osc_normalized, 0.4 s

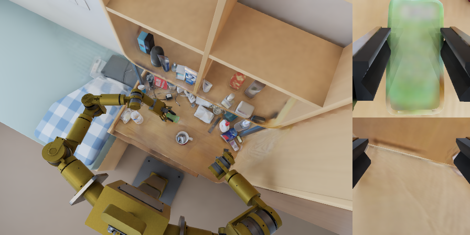R 384 -330 232, 5 -18 -98, 96 27 0, 67. L 510 86 92, 6 -57 -82, -100 -10 -1, 40. Camera 255 -60 1500, 19 9 -98, 45 -89 1

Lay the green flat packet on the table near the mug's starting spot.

[0.000, 0.000, 0.000, 0.000, 0.000, 0.000, -0.51, -0.013, 0.573, -0.197, -0.008, -0.005, -0.130, 0.22]
